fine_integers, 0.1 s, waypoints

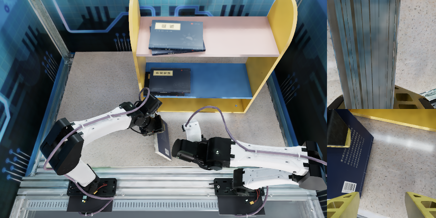R 141 -87 162, 62 20 -76, 27 -96 -4, 46. L 221 24 86, 10 -42 -90, 11 -90 43, 9. Camera -167 -3 945, 50 1 -86, 0 -100 -1
14084,-8686,16207,-28087,-3571,-10215,4607,22133,2382,8647,26959,1820,1000,903

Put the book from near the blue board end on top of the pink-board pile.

14086,-8941,16097,-28300,-3719,-10234,4526,22581,2240,12911,26270,1687,1342,0
